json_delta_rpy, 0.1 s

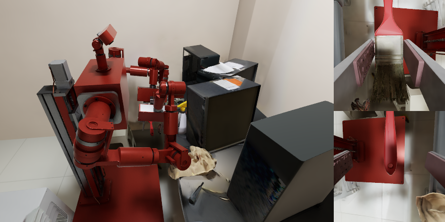R 199 -67 172, -15 33 -93, 99 0 -16, 87. L 195 51 158, -14 -32 -94, -99 -1 15, 34. Camera 176 -795 776, 11 82 -56, 99 -13 0

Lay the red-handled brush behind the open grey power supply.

{"right": {"position": {"x": -0.8, "y": 0.7, "z": 1.6}, "rotation": {"roll": 0.3, "pitch": 0.0, "yaw": -0.1}, "grip": 1.00}, "left": {"grip": 0.00}}
